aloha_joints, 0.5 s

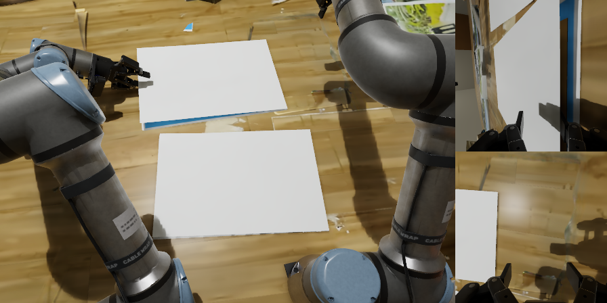R joints -102 -132 -50 -90 97 -15, 728 -505 201, -1 12 -99, 5 -99 -12, 80. L joints -73 -138 -73 -90 37 217, 725 113 46, -7 -85 -52, 3 52 -86, 50. Camera 0 -7 852, 45 -11 -89, -21 -98 1
[-1.270, -2.416, -1.278, -1.566, 0.652, 3.783, 0.57, -1.779, -2.297, -0.878, -1.578, 1.693, -0.261, 0.91]

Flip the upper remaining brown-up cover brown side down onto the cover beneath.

[-1.254, -2.388, -1.282, -1.487, 0.756, 3.717, 0.57, -1.779, -2.297, -0.878, -1.578, 1.693, -0.261, 0.91]
